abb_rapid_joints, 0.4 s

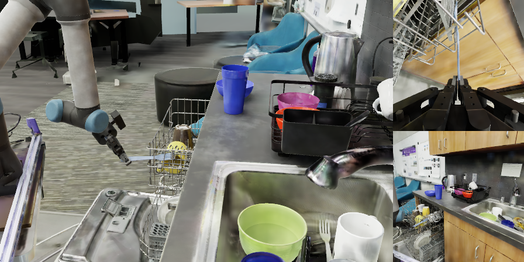R joints -142 -41 128 -159 -151 51, 362 180 546, 42 -78 -46, -26 -59 77, 3. Camera 260 -987 1146, 26 88 -40, 96 -29 0
MoveAbsJ [-141.9,-41.4,128.5,-159.0,-151.1,51.0], vmax, fine, tool0;
g_MoveTo 2.8;

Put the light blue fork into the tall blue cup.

MoveAbsJ [-140.2,-49.5,131.3,-151.3,-144.4,49.3], vmax, fine, tool0;
g_MoveTo 0.0;
